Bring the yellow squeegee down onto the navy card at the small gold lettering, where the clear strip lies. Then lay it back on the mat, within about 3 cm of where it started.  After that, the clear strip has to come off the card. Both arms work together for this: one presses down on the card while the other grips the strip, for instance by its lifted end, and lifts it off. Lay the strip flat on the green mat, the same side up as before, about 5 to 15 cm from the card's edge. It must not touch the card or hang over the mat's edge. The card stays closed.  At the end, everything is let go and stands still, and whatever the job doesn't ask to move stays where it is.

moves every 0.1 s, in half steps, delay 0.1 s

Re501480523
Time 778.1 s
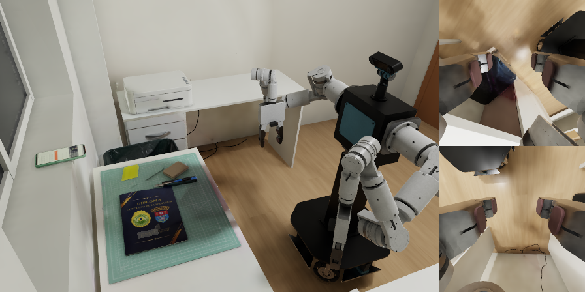C535 R581784670505600500403505478101e582734722 L611761446510599503541493591102e644718430 E500524

R501502504e503460545 L501498496
R499502510e506452550 L502498494
R498500512e506450548
R498500512e507448544
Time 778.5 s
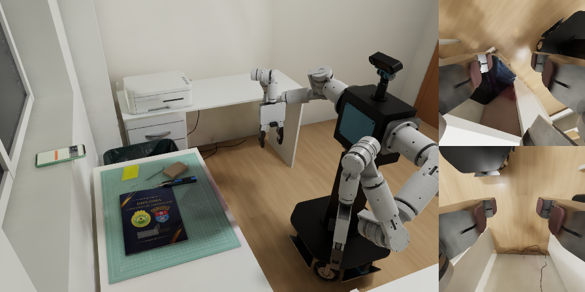C535 R581784669505600499403505478101e583727729 L611761446510599503541493591102e644718430 E500524

R497502510e508446542
R501500504e509434547
R504500507e515426553
R503502505e521424548
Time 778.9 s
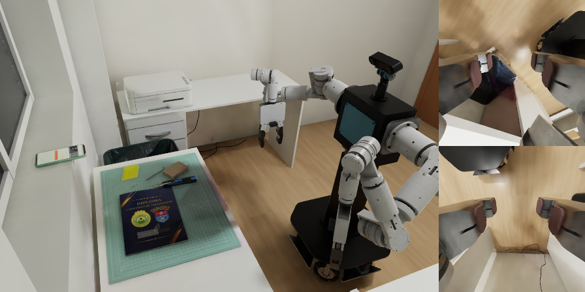C535 R580784670505600501403505478101e584718736 L611761447510599503541493591102e644718430 E500524

R504502501e524422543
R508498500e526416539
R506500500e526418537
R506506502e526424533 L500504500
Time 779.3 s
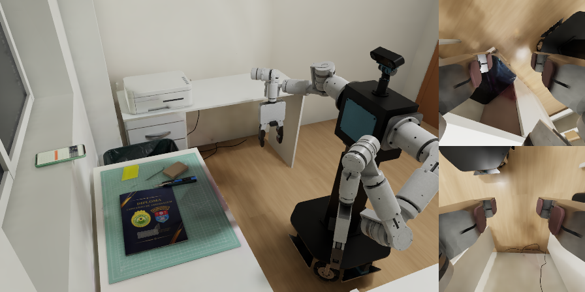C535 R580783670505600501403505478101e587707741 L611760446510599503541493591102e646716429 E500524

R504512501e523430528 L500510500
R504516499e520434523 L500514500
R504516501e519436520 L500516500
R504518501e518438518 L502518501
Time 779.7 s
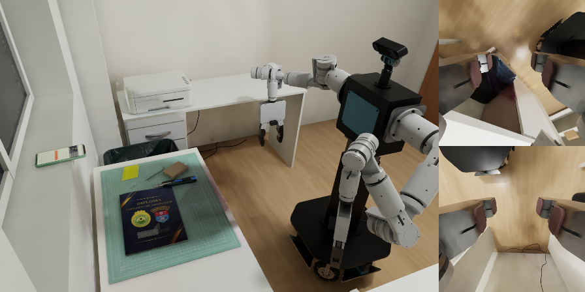C535 R580782670505600500402505478101e590693746 L611759446510599504541493591102e650711429 E500524

R502520501e514442515 L502518499
R504520501e513442512 L501518498
R504520501e510444509 L500520500
R504520501e508444509 L502520501
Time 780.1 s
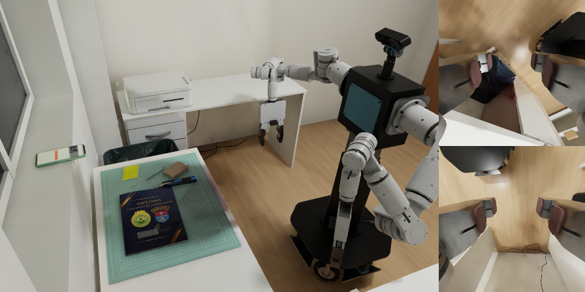C535 R581782670506600500402505479101e592682748 L611759446510599504541493591102e654707428 E500524

R502518501e505446506 L502518499
R501518502e503446503 L501518498
R502520501e501448502 L500520500
R504520501e500448500 L502520501
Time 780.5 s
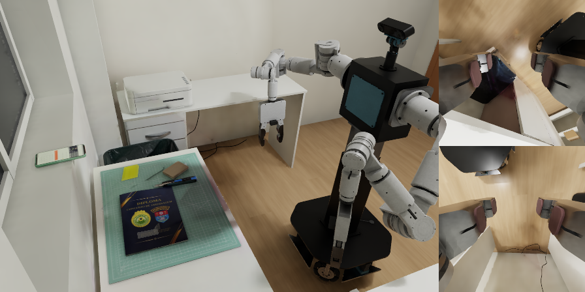C535 R581782669506600500402506479101e592671748 L611759446510599504541493591102e659702428 E500524

R501518502e499450498 L501520498
R501520502e495450496 L501520498
R502520501e494450494 L502518501
R502520501e492452491 L502518501
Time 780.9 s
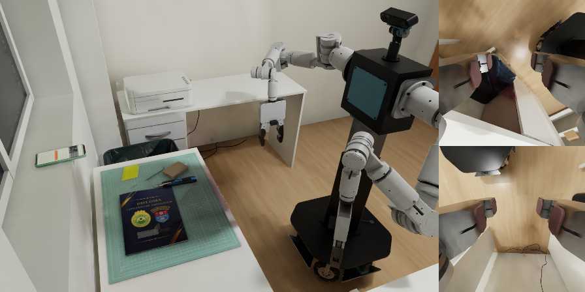C535 R581782669506600500403506478101e592661748 L611758447510599504541493591102e664697427 E500524

R501520502e492452491 L501520498
R503520503e490454491 L501520498
R501520502e487454488 L501520498
R502520501e486454485 L501520498
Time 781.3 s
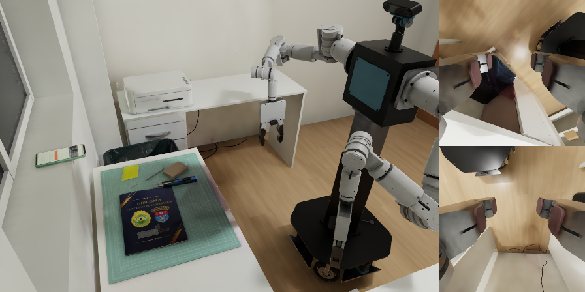C535 R581782670506600500402506479101e591652747 L611758447510599504541493591102e668691428 E500524

R502518501 L502520499
R501518502 L500520500
R500524500 L498522499
R500520500 L498518499
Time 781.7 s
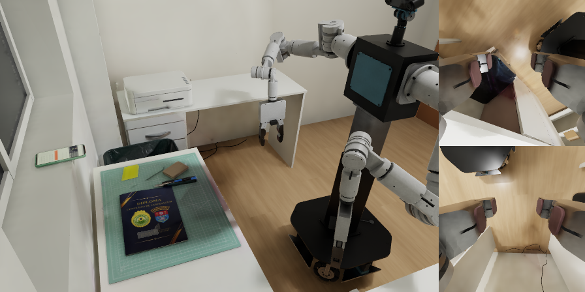C535 R581782670506600500402505479101e590647745 L611759447510599503541493591102e670688428 E500524

R500514500 L500514500
R500508500 L500508500
hold
hold
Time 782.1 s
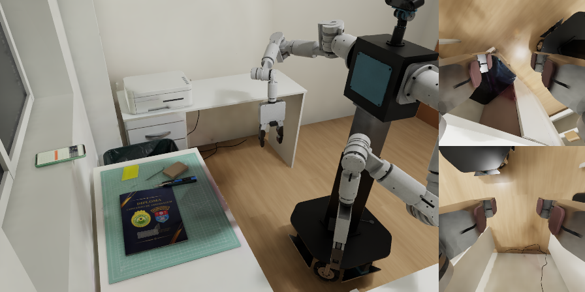C535 R580784670505600500402505479101e589647745 L611761447510599503541493591102e671688428 E500526

hold
hold
E500607
E500607
E500561
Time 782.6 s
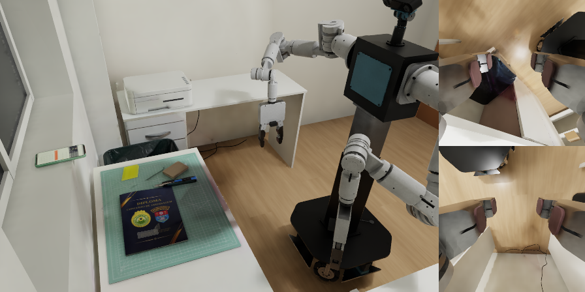C535 R580784670505600500402505479101e589647745 L611761447510599503541493591102e671688428 E500533

E500514
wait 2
R498498499e500500500
R491494495e502502501
R485490489498500501500e505506504
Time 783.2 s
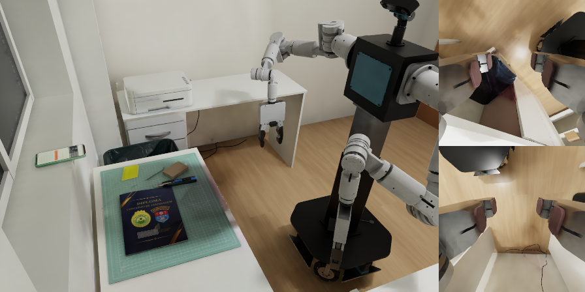C535 R580784670505600500402505479101e589647745 L611761447510599503541493591102e671688428 E500546

R477486485495502503500e510508507
R472482483493502502500e512510508
R466478481493502502500e514514509
R462474480491504501500e516518509
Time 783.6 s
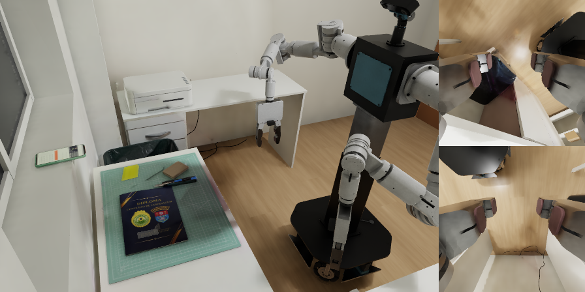C535 R576782666504600497402503479101e591649746 L611761447510599503541493591102e671688428 E500546

R459468477489504501500e520520510
R455464482489506501500e522522511
R455460482487508502500e524524511
R456456487487508500500e527524515
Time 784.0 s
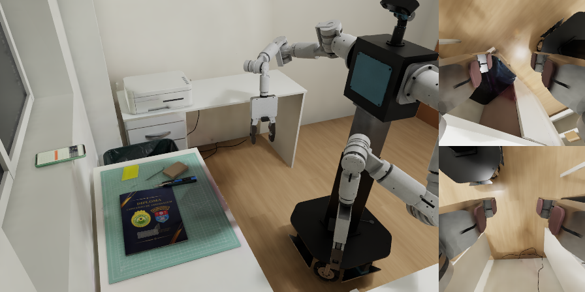C535 R565774662502599489402500483101e596654748 L611761447510599503541493591102e671688428 E500546

R458452493485508500500e528524513
R456448499483510501500e535524517
R460446507484512499500e535526517
R463444512482512499500e535526515
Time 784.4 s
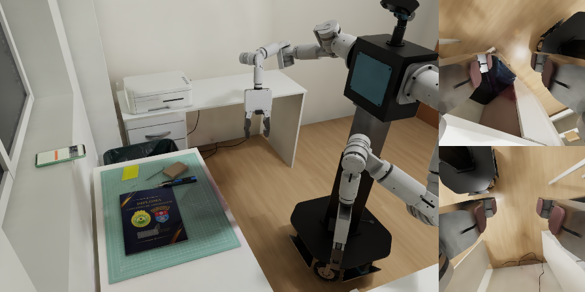C535 R557764660501598479401498488101e601659751 L611761446510599503541493591102e671688428 E500546

R462440515480512498500e537524516
R465440525480512498500e537522516
R471444533482512499500e541522515
R472442537479512500500e543520515
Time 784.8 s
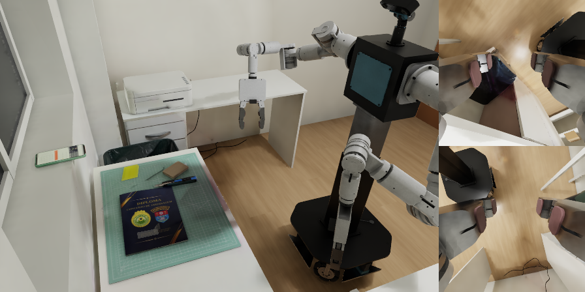C535 R549752665500594465400499497101e609664755 L611761446510599503541493591102e671688428 E500546

R479444542479512500500e545518516
R481444547479514500500e543516515
R487450548479512500500e542514513
R489450551481512500500e540512512
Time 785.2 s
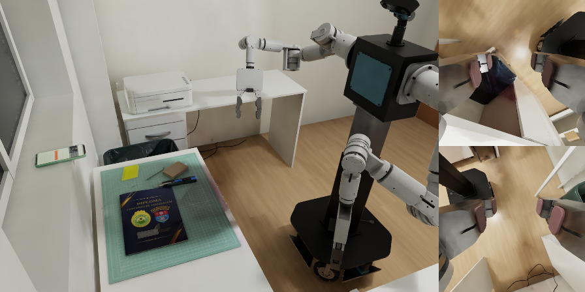C535 R544740674496587452400499506101e619668758 L611761446510599503541493591102e671688428 E500546

R490452551483512501500e538510512
R494456548482510503500e536508511
R497458545484510504500e535508509
R500466542487508502500e529506507
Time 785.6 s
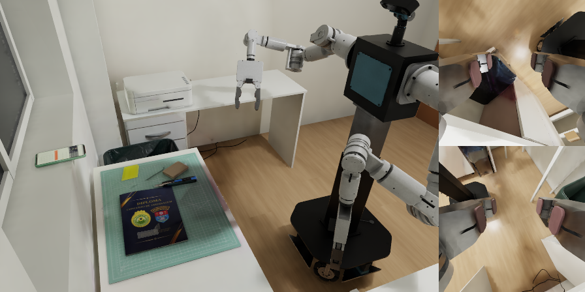C535 R542729686491579440401499514101e627671761 L611761446510599503541493591102e671688428 E500546

R500472535489506503500e524502505
R501478530491506501500e519502506
R502484521493504502500e515502505
R501490511e508500502
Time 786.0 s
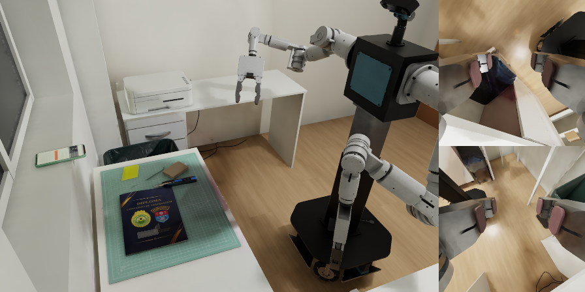C535 R543724693486574434402499519101e632672762 L611761446510599503541493591102e671688428 E500546

R501496504e502498501
hold
hold
hold
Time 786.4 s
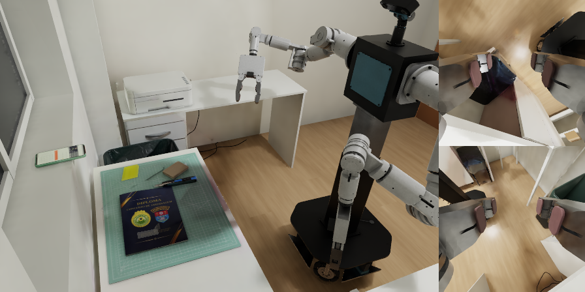C535 R543723695486573434402498520101e634672762 L611761447510599503541493591102e670688428 E500546

hold
L477496522505506504500e493498504
L416484585518520516500e468490515
L348456663534538531500e441482530
L303416724543550543500e420470542
L289372761547556552500e407458551
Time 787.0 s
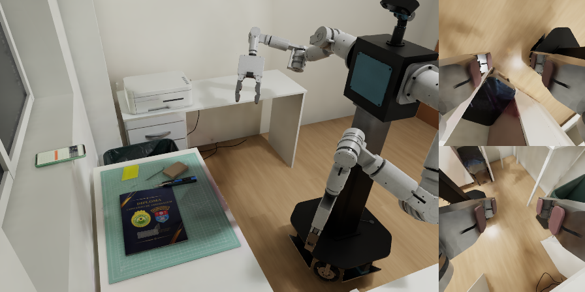C535 R542723694486573433402498519101e633672762 L594758464499599517556487582102e665687431 E500546

L380412651525532533500e447474530
L398396646523528532500e451470531
L372348708532540545500e432454544
L389340694531536543500e437452544
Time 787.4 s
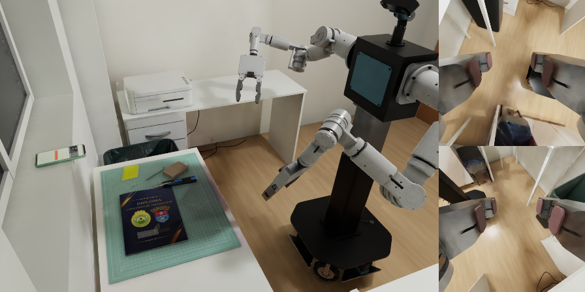C535 R543723695485573434402499520101e634672763 L556731514478585549585492552102e648679440 E500546

L438394615517522526500e460466528
L479458542506506508500e484486512
L498490508
hold
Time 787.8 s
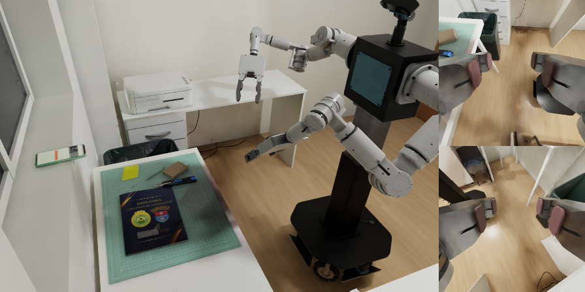C535 R544723695485573434402499520101e634672762 L544712536472574561592502539102e640673446 E500546

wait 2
B505499504
B510499508
B515498510
B518498512
B519497513
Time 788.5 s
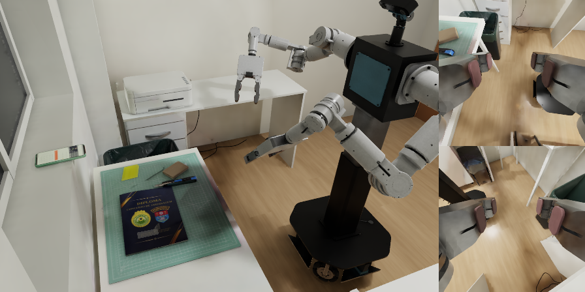C535 R541723693486573433402499519101e631672762 L543712534472574561592502540102e639673445 E500546

B519497513
B519497513
B519497513
B519497513
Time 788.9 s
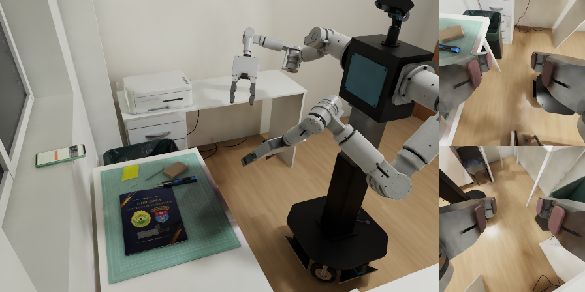C535 R534723689487573433401499517101e622672759 L539712530471574560591502542102e638673443 E500546

B519497513
B519497513
B519497513
B519497513
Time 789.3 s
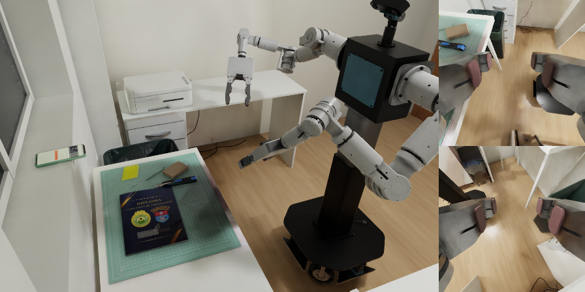C535 R527723685489573433401499515101e614672757 L536712526469574560590502544102e636673441 E500546

B519497513
B519498514
B520498514
B520497513
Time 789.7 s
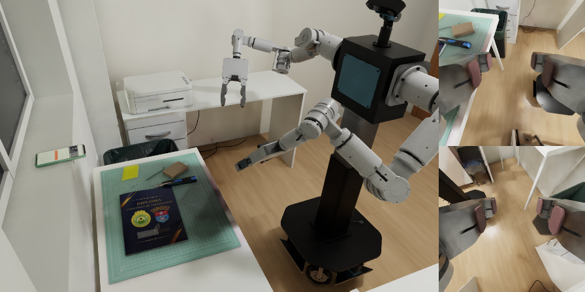C535 R520723681490573433401499512101e605672755 L533712522468574559589502546102e634673440 E500546

B520497513
B519497513
B519497513
B519497514
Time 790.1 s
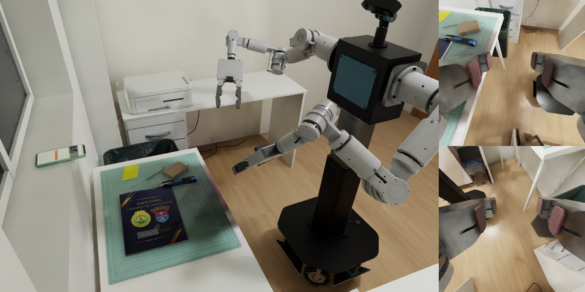C535 R513723676492573433401499510101e597672752 L529712518467574558588502548102e633673438 E500546

B519497514
B519497513
B519497513
B519497513
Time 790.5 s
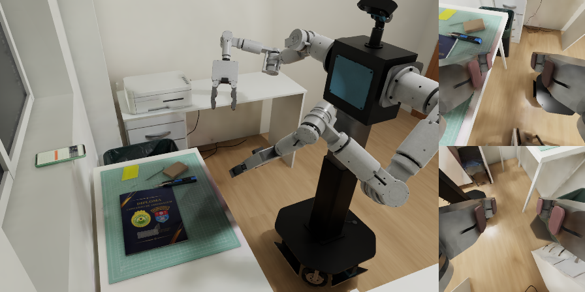C535 R506723671494573432400499508101e588672749 L526712513465574557587502550102e631673435 E500546

B519498513
B519498513
B519498513
B519498514
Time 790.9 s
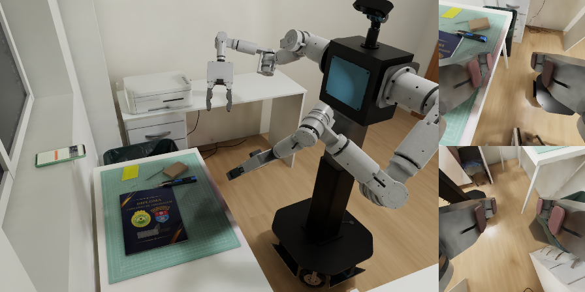C535 R499723666495573432400499506101e579672746 L523712509464574557585502552102e630673434 E500546

B519498514
B520498514
B520498513
B520499513
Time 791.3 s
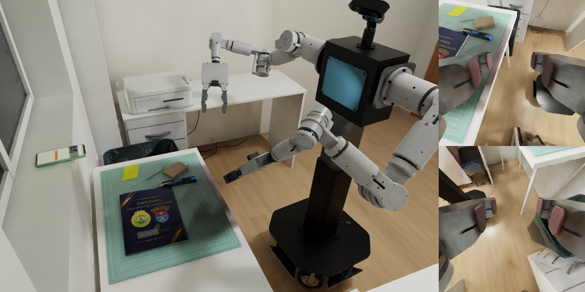C535 R493723661497573432400499503101e571672743 L520712505463574556584502554102e629673432 E500546

B519499513
B519499513
B519499513
B519499513
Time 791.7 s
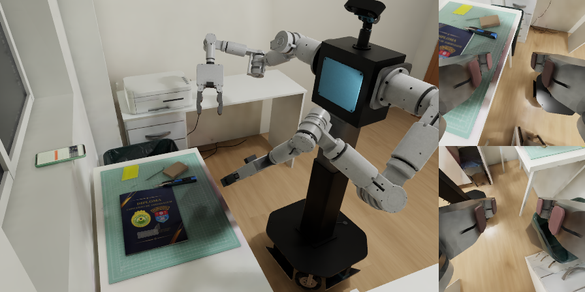C535 R487723657498573432400499501101e564672740 L517712501462574555583502556102e627673430 E500546

B520499513
B520499514
B520499514
B520499514
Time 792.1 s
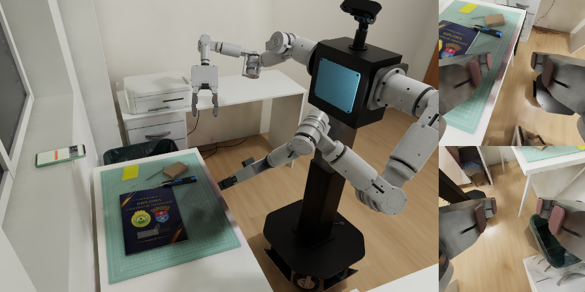C535 R481723652499573432400499499101e556672736 L514712496460574554582502557102e626673428 E500546

B519499514
B519499513
B519499513
B519499513
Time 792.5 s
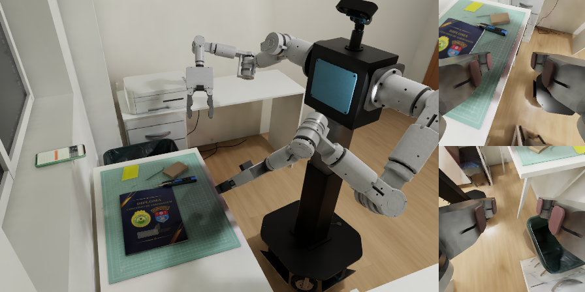C535 R473723645501573432400499497101e546672732 L511712491459574553580502559102e625673425 E500546

B520499513
B520499513
B520499513
B519499514
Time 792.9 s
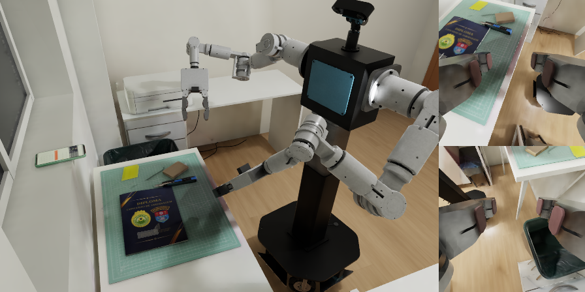C535 R467723640503573432400499494101e538672728 L508712486458574552579502561102e624673423 E500546

B519499513
B519499513
B519499513
B520499513
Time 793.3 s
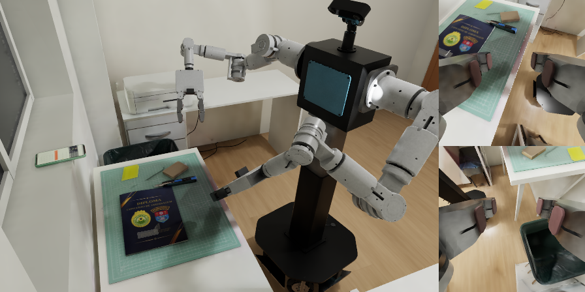C535 R462723634504573432400499492101e530672724 L506712481457574551578502563102e622673421 E500546

B520499513
B520499513
B520499514
B519499513
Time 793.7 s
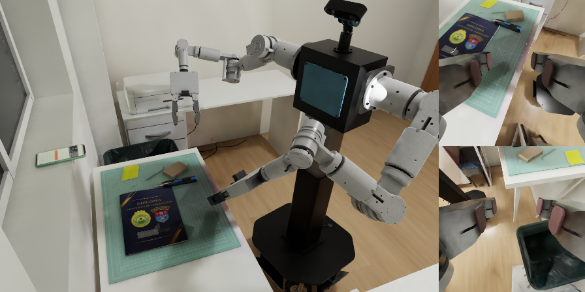C535 R456723628506573432401499490101e523672719 L503712476456574550576502565102e621673418 E500546

B519499513
B519499514
B519499513
B520499513
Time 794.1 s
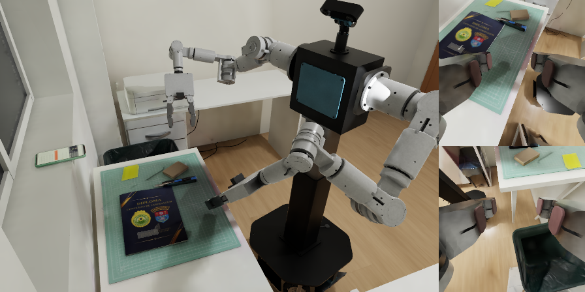C535 R451723623507573432401499488101e516672715 L502712472455574549575502566102e620673416 E500546

B520499513
B520499513
B520499514
B519499514
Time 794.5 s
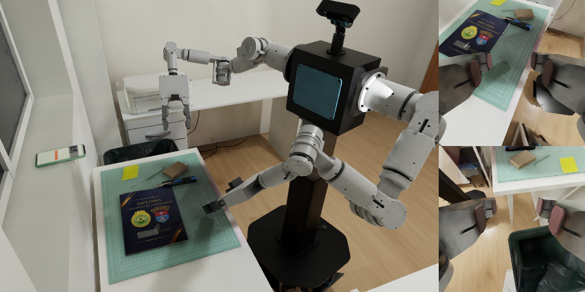C535 R445723616509573433401499486101e508672710 L499712467453574548573502568102e619673414 E500546

B519499514
B519499513
B520498513
B520498513
